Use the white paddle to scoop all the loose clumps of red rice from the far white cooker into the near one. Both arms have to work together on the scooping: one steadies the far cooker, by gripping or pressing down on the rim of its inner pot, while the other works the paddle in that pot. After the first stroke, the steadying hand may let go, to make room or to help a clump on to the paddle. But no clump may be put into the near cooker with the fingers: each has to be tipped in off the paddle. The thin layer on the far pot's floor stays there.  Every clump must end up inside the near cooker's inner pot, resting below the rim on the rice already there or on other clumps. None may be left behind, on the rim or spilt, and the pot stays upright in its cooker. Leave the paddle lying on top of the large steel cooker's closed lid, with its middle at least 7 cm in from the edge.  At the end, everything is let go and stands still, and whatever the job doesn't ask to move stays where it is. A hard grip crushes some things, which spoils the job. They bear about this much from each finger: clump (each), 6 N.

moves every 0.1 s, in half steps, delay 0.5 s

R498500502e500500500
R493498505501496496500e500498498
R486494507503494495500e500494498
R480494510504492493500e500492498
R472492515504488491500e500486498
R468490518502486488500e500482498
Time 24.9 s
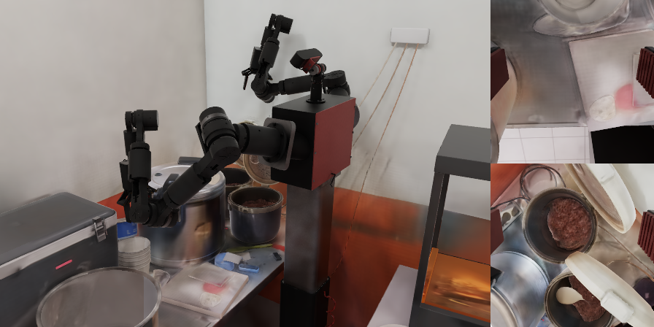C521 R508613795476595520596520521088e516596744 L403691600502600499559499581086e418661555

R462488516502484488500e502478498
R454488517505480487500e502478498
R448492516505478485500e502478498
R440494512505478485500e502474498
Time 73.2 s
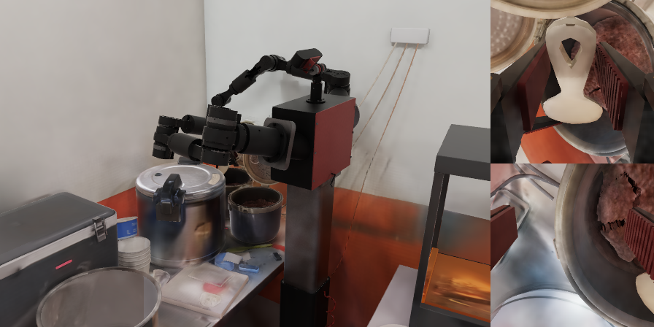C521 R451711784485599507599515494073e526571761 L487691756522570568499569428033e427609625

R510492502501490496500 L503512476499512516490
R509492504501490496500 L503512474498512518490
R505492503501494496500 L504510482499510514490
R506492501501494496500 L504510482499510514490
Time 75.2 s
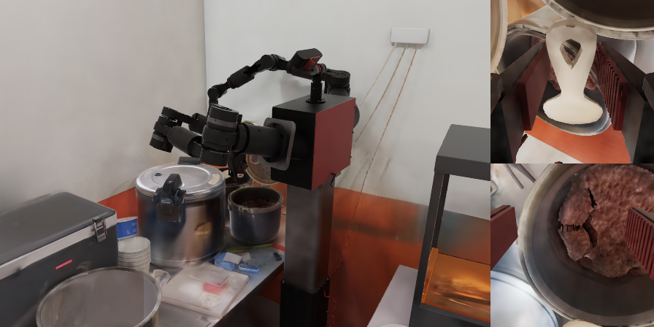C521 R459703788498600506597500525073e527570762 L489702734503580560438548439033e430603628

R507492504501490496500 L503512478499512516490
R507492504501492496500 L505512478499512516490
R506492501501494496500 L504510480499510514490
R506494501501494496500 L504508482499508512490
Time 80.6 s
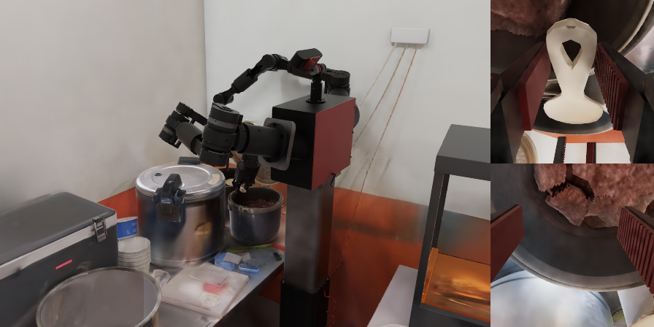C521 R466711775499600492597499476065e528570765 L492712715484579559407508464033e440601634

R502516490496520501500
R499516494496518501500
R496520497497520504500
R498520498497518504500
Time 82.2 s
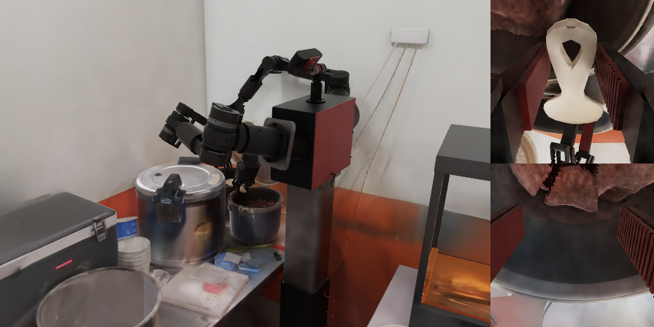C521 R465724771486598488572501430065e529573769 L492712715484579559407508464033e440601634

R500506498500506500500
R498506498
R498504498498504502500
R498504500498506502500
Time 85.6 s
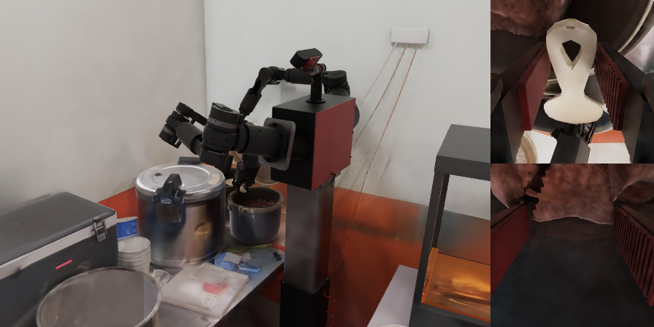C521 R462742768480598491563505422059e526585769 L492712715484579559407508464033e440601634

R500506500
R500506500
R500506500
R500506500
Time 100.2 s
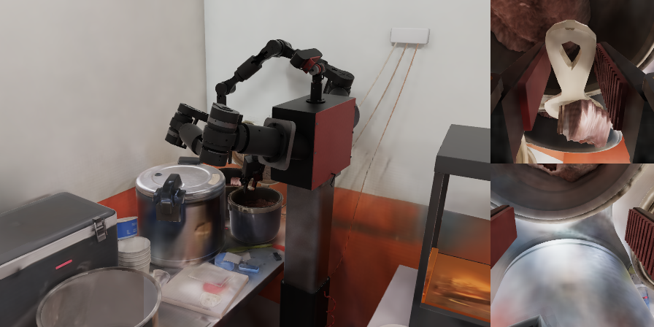C521 R470695759500599490585495448074e533553756 L502708708487587548409509459032e443601635

L508502483493496496490e498510498
R502500502 L512506484491496494490e498512498
R503502505498502500500 L515510479486496491490
R505502505 L517510477484494490490
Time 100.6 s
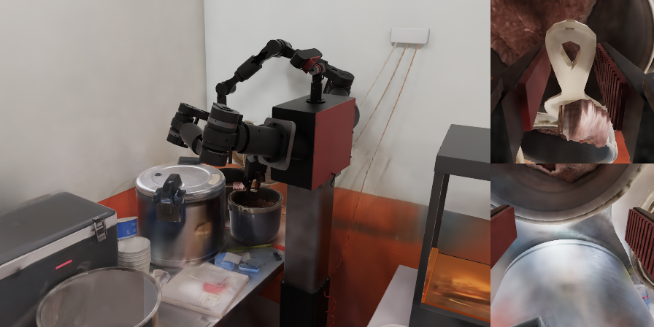C521 R471695759500599490585495448074e533553756 L505709703489591540411509456032e443601635

R505502505 L515510479485494493490
R505512507496502497500 L515510485484496490490
R506522511495504497500 L517510489480496490490
R507526514496504497500 L516510491478494487490
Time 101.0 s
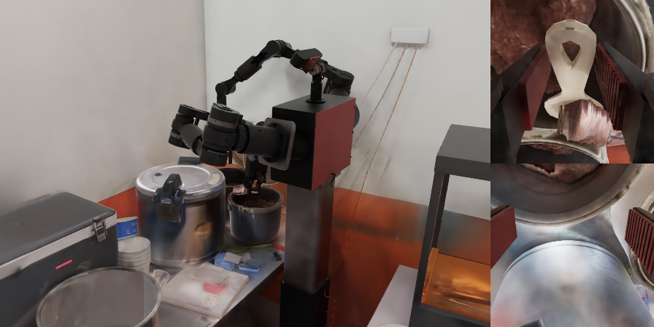C521 R471695760500599489585494447074e533554757 L506710698492594533413509452032e443602635

R506516509 L511506494488494491490
R504516509498502498500 L504500501489496494490
R504522511496504497500 L499496504485500493490
R505528513496504497500 L499494506484496490490
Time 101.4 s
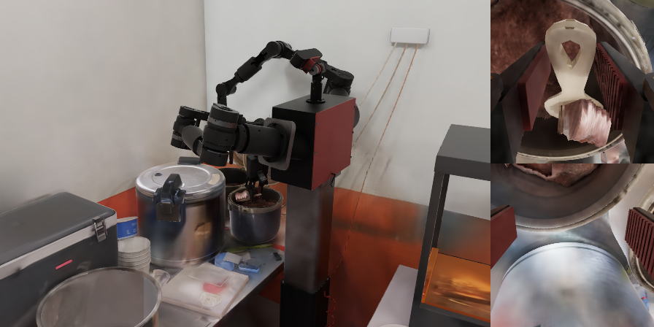C521 R472697762502599487584492446074e533556758 L509712694497598521415508449033e444604636

R506526511496502499500 L499494506484496490490
R506526511496502499500 L501496504488498491490
R508526512496504497500 L501496504489498494490
R508526512496504497500 L500496502489498494490
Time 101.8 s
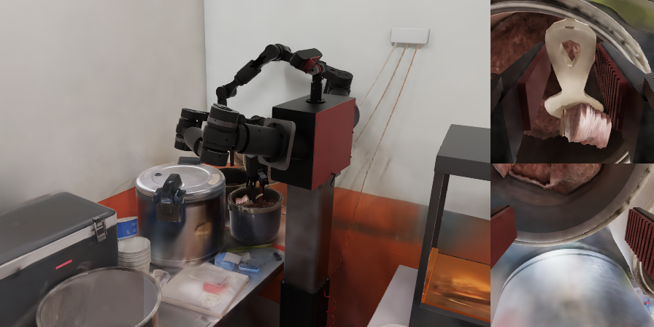C521 R474701764503599486582489444074e532559761 L511713694503600509416508446033e446606636

R508526512496504497500 L500496502491498494490
R504518509 L500498502495498497490
R505518505496502497500 L502496500
R507524506496504497500 L503494496
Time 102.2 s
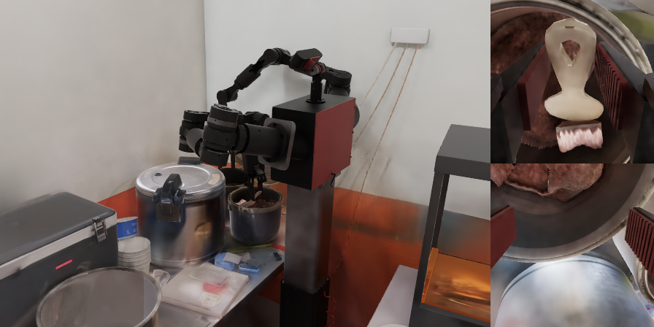C521 R475706766504598483581487443074e531564764 L511712695509600499417507445033e449608637

R511528506496504497500 L503492495
R511528506 L503492496e502482502
R507518504498502498500 L502494498e504480503
R506516499496502497500 L501490496
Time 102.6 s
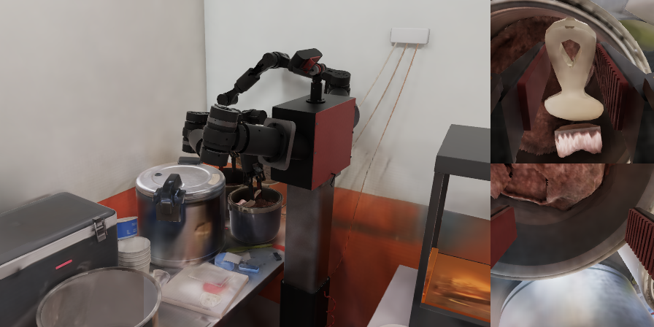C521 R476710768505598481580484442074e530569766 L510711695512599494418507444033e451608638

R505520497496502499500 L504486493
R509522498498504498500 L504486493
R509518498 L503486495
R507518497498502500500 L503488495
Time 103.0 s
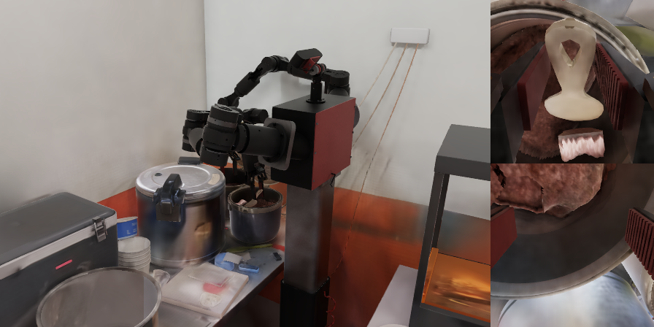C521 R478715769507597479578482440074e529573767 L512710694513599494417507444033e451607638

R505516497496502499500 L503490495
R504512499 L503492495
R502512498 L503492496
R502512498498502498500 L503492496
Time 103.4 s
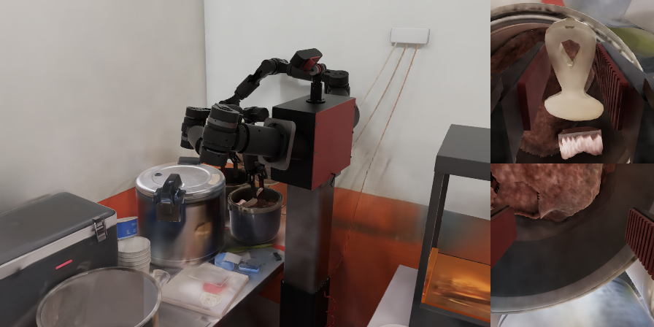C521 R479719769508597477577480439074e528576768 L513708693512599494417507444033e450605638

R502510498 L501492496
R500510498 L501492496e502482500
R501508496 L501494496e502482500
R500508498 L500494498
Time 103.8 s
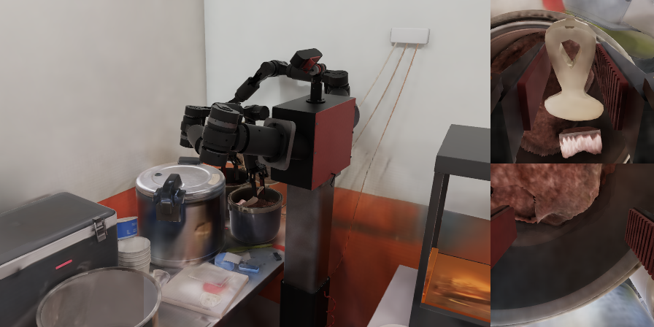C521 R480722769508597476576478439074e528579769 L513706692512599494417507444033e449603638

R500508498498502500500 L500494498
R500508498 L502496498
R500506498 L500496498
R500504498 L500496498
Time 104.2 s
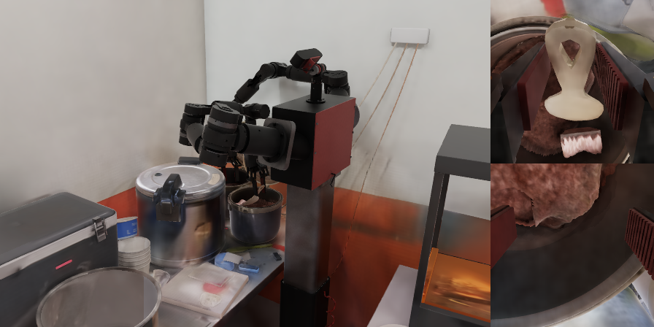C521 R480723768509596475575477438074e527581769 L514704691513599494417507444033e449601638

R500504498 L500496498
R502506500 L502496498
R500506498498502500500 L503498496
R500506498 L501498496
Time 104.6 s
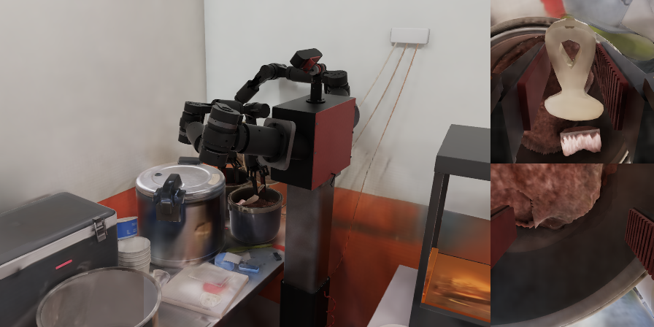C521 R480725768509596474575477438074e527582769 L514703690512599494417507444033e449600638

R500506500 L500496498
R500504500 L502496498e504486501
R500504498 L502496498e504484501
R500504498498500498500 L498496500
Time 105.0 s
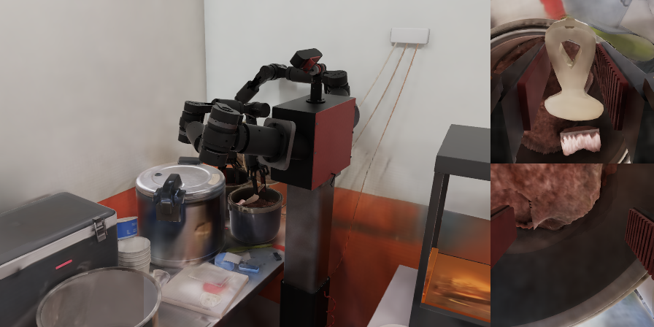C521 R480726768509596474574476438074e527583769 L514703690512599494417507444033e449599638

R502506498 L498496500
R500504500 L500498498
hold
hold
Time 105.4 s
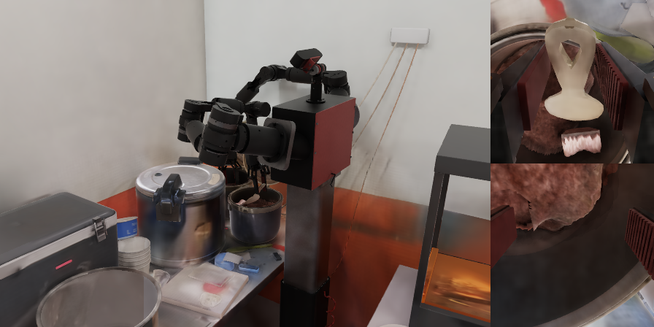C521 R480727767509596473574476437074e527584769 L515702689513599494417507444033e449598638

hold
hold
R497512495500500500491 L495504505507502504490
R496522491500500500491 L489506512516502510490
